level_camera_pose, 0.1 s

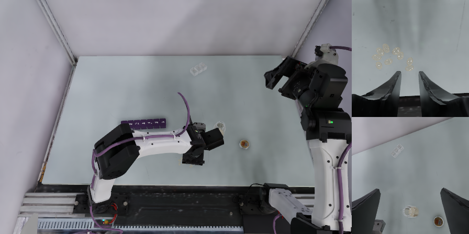R 311 581 478, -4 32 95, 92 37 -8, 85. L 52 924 339, 2 95 30, 99 2 -12, 24. Camera 963, -1 86 51, 100 1 0
R578645369496532595592537492085 L513731335502595530599502488024

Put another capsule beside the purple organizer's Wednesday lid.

L513735334501596530599502488024
